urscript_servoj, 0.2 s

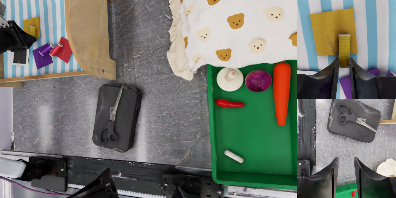R joints 66 53 70 -67 -2 -37, 100 -116 261, 22 60 -77, 92 12 37, 29. L joints -2 118 96 -27 -4 1, 526 300 113, 64 4 -76, 0 -100 -6, 19. Camera 301 -349 675, -1 29 -96, 1 -96 -29
servoj([1.1507, 0.9289, 1.2145, -1.1674, -0.0281, -0.6472]) # right
rq_move(168) # right
servoj([-0.0357, 2.0588, 1.6671, -0.4771, -0.0721, 0.0192]) # left
rq_move(199) # left

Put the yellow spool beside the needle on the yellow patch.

servoj([1.1507, 0.9289, 1.2153, -1.1674, -0.0281, -0.6472]) # right
servoj([-0.0356, 2.0533, 1.6664, -0.4810, -0.0716, 0.0195]) # left
rq_move(153) # left
